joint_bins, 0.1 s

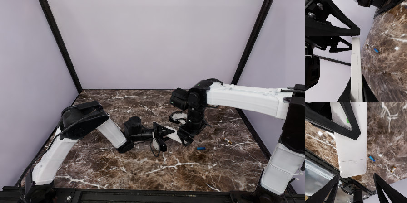R joints 53 101 83 -75 0 2, 203 -162 134, -2 -1 -100, 74 -68 -1, 76. L joints -54 135 61 74 32 72, 255 -93 99, 8 -100 0, -33 -3 -94, 17. Camera -176 -18 657, 77 3 -64, 3 -100 -1

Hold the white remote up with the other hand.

128 127 128 128 128 128 205 128 128 128 127 129 132 0
